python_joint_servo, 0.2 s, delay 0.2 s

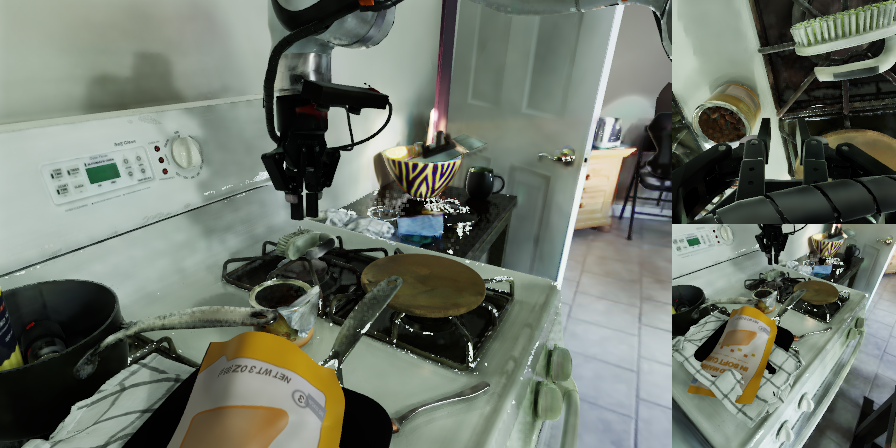R joints -6 41 5 -58 5 92 10, 718 1 143, -11 17 -98, -24 -96 -14, 26. Camera 350 533 373, 47 -80 -36, -86 -51 0
arm.servo_j([-0.113, 0.717, 0.095, -1.005, 0.093, 1.604, 0.179])
arm.gripper.move(0.026)

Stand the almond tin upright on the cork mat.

arm.servo_j([-0.030, 0.493, 0.133, -1.421, -0.068, 1.907, -0.084])
arm.gripper.move(0.034)
